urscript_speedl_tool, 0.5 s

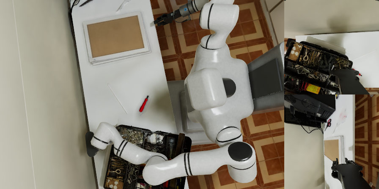R 86 1211 580, -83 53 -18, 52 85 11, 37. L -95 1158 -27, 13 99 -3, -15 5 99, 11. Camera 1301, 0 99 15, 100 0 0

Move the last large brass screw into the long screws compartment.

speedl(in_tool([0.000, 0.000, 0.000, 0.00, 0.00, 0.00]), a=5) # right
rq_move(102) # right
speedl(in_tool([0.002, 0.003, -0.001, -0.01, 0.01, 0.01]), a=5) # left
rq_move(255) # left
